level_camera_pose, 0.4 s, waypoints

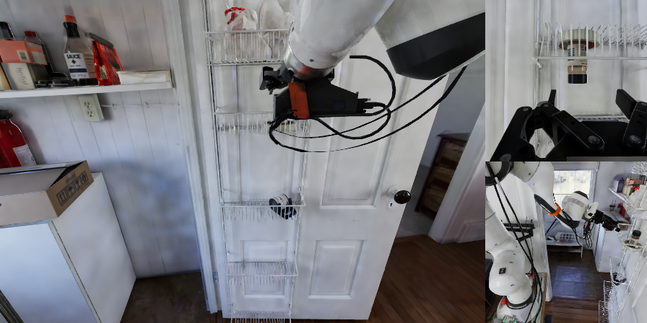R 111 31 535, 1 38 93, -100 0 1, 84. Camera 389, -1 38 93, 100 3 0
R528508384501538593400500501084

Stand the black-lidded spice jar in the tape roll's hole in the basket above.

R528508382501538593400500501084
